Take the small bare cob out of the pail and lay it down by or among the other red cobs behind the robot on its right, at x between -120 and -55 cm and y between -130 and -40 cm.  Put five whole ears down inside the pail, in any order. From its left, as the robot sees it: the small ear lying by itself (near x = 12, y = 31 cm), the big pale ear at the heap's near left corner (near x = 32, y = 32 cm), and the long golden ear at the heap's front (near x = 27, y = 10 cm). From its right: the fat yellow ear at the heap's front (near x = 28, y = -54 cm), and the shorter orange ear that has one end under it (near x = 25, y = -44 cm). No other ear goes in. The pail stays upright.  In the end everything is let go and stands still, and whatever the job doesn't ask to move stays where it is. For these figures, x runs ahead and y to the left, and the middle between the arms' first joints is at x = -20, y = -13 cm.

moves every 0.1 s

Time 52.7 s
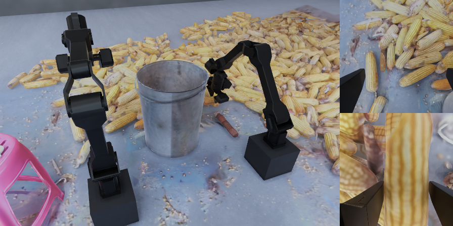C534 R559670536498596528539527412042 L419590460476565572594499533086

R459422507510475500490
R453403499512470500490
R452389487515467500490
R458384474516466499490
R466386463517467499490
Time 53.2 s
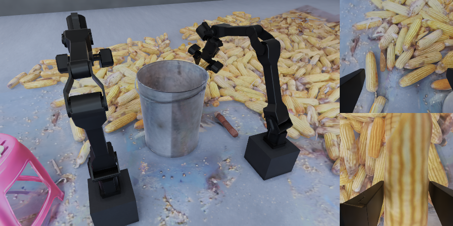C534 R536619532477587543577543453042 L419590460476565572594499533086

R476396454516470498490
R487413453514474499490
R494435460512480499490
R499462475507488499490
R500486490503495499490
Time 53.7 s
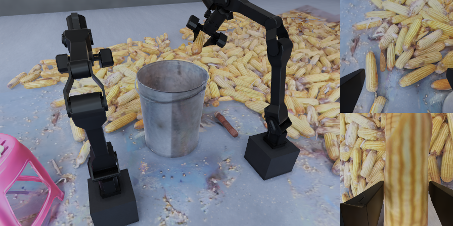C534 R530584514461579548587548491042 L419590460476565572594499533086

R500498498
hold
hold
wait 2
R492505495499496499490
R470514477499482494490
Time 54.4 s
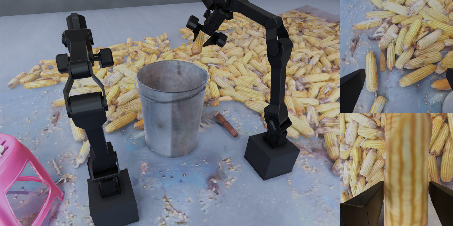C534 R528585513460580546588547496042 L419590460476565572594499533086

R447525454498467489490
R434533434498456486490
R438533425499453486490
R451529430500459489490
R470518452500473493490
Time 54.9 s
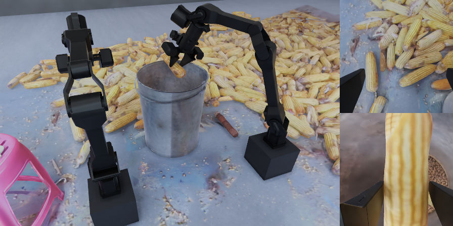C534 R502600480457589513578530556042 L419590460476565572594499533086

R488508480500489497490
R499501497
hold
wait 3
R495514499499496498490
R484552494497487491490
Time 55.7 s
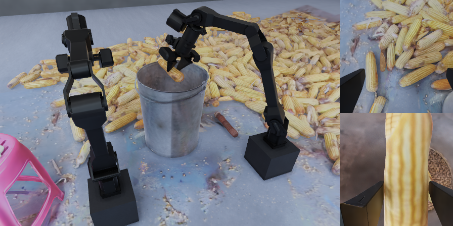C534 R500602477458590511575528560042 L419590460476565572594499533086

R478598486495476483490
R483631474493467478490
R496635465491465479490
R508615463490470483490
R512574474493481490490
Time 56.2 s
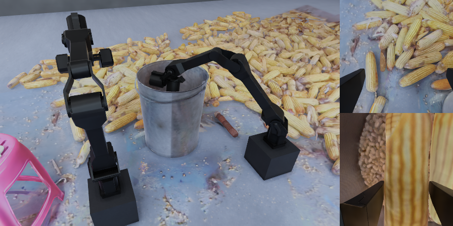C534 R499662462492598483541519589042 L419590460476565572594499533086

R507530488497492496490
R501506497
hold
hold
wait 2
R500504500
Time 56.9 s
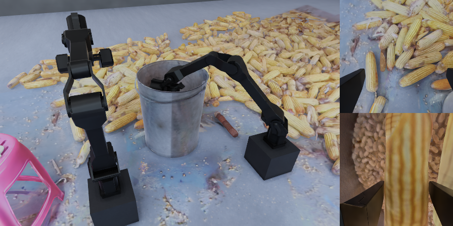C534 R500666461495598481538519590042 L419590460476565572594499533086

R500508499
R500510498
R500510499
R500511499
R500511499
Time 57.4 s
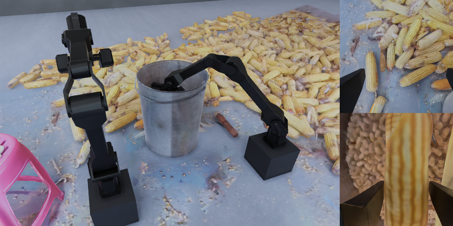C534 R500671461495598481538519591042 L419590460476565572594499533086

R500509499
R499508499
R499507499
R500506499
R501504499499500500514
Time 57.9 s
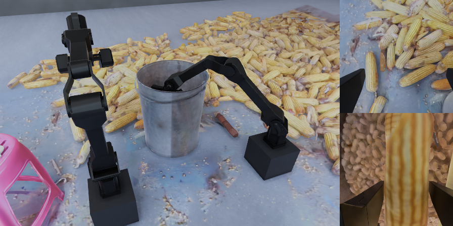C534 R499674460494598481538520591042 L419590460476565572594499533086

R501502499499500499512
R501502499500500499511
hold
hold
hold
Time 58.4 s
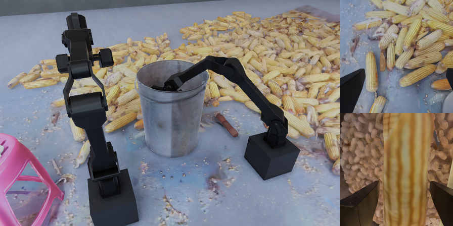C534 R499674460495598481538520591053 L419590460476565572594499533086

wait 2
R500494500
R500488501
R501485501
R501485501
R501486501
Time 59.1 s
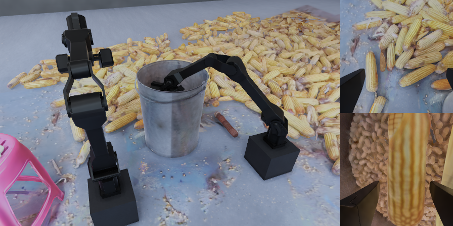C534 R500669460495598481538520590053 L419590460476565572594499533086

R501486501
R501486502500500500508
R500486502500500500508
R500491501500500500506
R500497500
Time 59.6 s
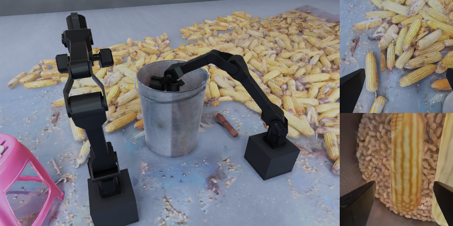C534 R500663461495598481538520590061 L419590460476565572594499533086

hold
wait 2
R499493502501500502500
R496476505502500505500
R493450510504501510500
R492424514507502515500
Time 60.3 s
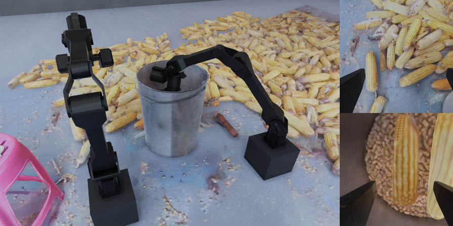C534 R498654463488598484538520591061 L419590460476565572594499533086

R498403514508503518500
R508388512510504521500
R521379506511504522500
R534376498512504523500
R548380491513504523500
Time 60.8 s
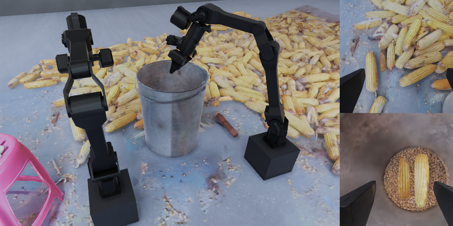C534 R505592468450586503536518592061 L419590460476565572594499533086

R558391484513504523500
R563405478512504521500
R563421476511503519500
R557440475509503515500
R544458479507502511500
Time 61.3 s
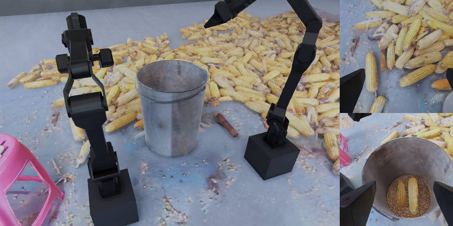C534 R533550459425563520536513592061 L419590460476565572594499533086

R527477486504501507500
R511492495501500503500
R502499500
hold
hold
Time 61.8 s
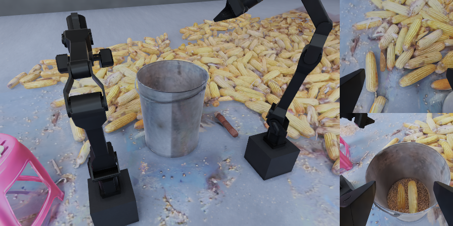C534 R538546457423559522536513592061 L419590460476565572594499533086

hold
L497506502498500501500
L490524506492501502500
L481548510485504504500
L474571509478506504500
L469587504474508503500
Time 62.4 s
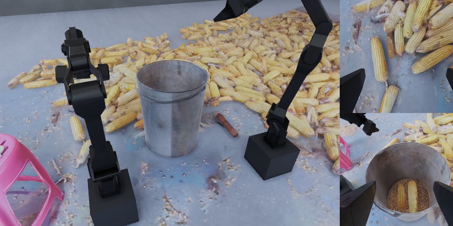C534 R538546457423559522536513592061 L411611462477579556596510526086

L469598494471511501500
L472601483471513499500
L479598473472513496500
L486590468475513494500
L493575466480512493500
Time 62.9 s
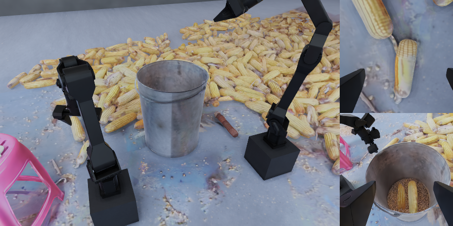C534 R538546457423559522536513592061 L401658450491598518600509500086

L497555470485509493500
L499533480491505495500
L500513492497502498500
L501503498
hold
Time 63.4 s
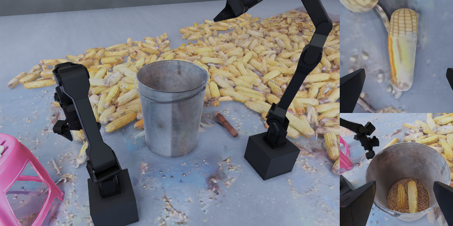C534 R538546457422559522536513592061 L400670443498600509600502492086

hold
hold
L500505501500500500489
L500510502500500499489
L500513502500500499489
L499513502500500500495
